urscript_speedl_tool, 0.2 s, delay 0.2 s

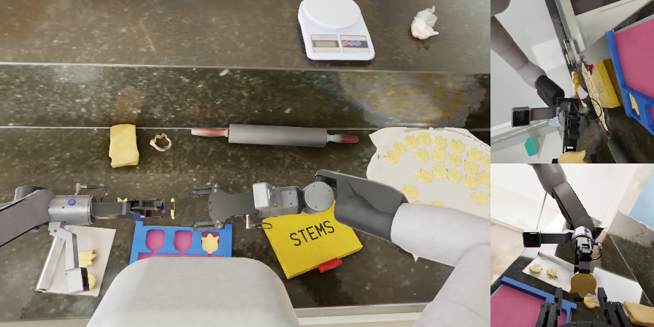R -49 707 371, -99 7 -11, -13 -34 93, 46. L -89 707 369, 100 0 7, -2 96 29, 43. Camera 846, 7 82 57, 100 -9 0

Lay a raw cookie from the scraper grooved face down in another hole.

speedl(in_tool([-0.001, -0.001, 0.001, 0.00, 0.00, 0.00]), a=5) # right
rq_move(86) # right
speedl(in_tool([0.001, 0.000, -0.002, 0.00, 0.00, 0.00]), a=5) # left
rq_move(109) # left
